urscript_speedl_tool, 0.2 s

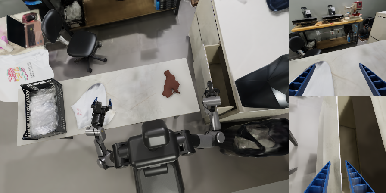R 532 1497 472, 31 74 59, 90 -44 8, 33. L -393 1358 360, 7 25 96, 100 4 -8, 101. Camera 1570, -4 96 27, 100 4 0

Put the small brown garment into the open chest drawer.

speedl(in_tool([-0.001, -0.003, -0.001, 0.03, -0.01, -0.01]), a=5) # right
rq_move(164) # right
speedl(in_tool([0.000, 0.000, 0.000, 0.00, 0.00, 0.00]), a=5) # left
rq_move(0) # left
